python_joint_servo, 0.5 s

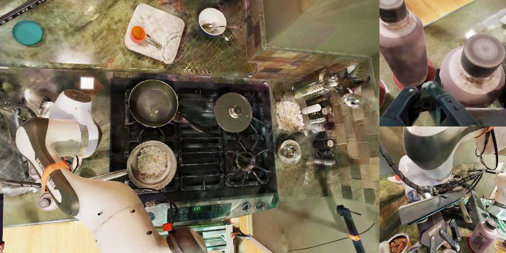R joints 46 35 -11 -84 53 96 54, 392 550 118, -63 46 -62, 57 82 2, 63. Camera 444 216 929, 13 -23 -96, -1 -97 23
arm.servo_j([0.806, 0.608, -0.190, -1.474, 0.928, 1.667, 0.937])
arm.gripper.move(0.063)

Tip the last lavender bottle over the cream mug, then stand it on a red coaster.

arm.servo_j([0.817, 0.625, -0.201, -1.452, 0.905, 1.666, 0.966])
arm.gripper.move(0.024)
